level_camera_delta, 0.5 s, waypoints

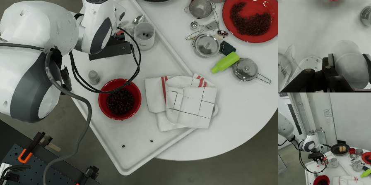R -110 1075 488, 0 100 -2, -98 -1 -18, 37. Camera 1232, 0 96 29, 100 0 0

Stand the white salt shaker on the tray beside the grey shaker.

R429501493502500500463
